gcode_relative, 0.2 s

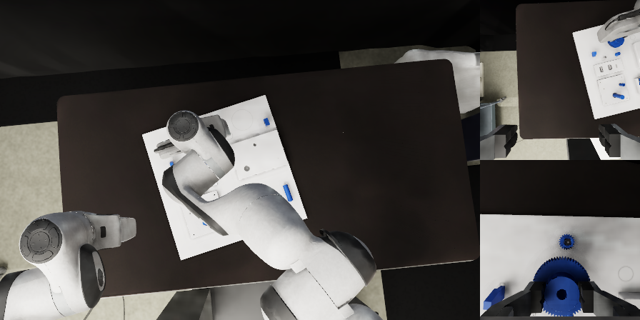R 585 128 59, 0 0 -100, 24 -97 0, 32. L 380 350 292, 2 1 -100, -3 -100 -2, 78. Camera 402 23 1285, 10 -1 -99, -10 -99 0

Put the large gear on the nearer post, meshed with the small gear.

T1 G91 G1 X0.5 Y0.2 Z-0.7 A0.0 B0.0 C0.0 S22.3
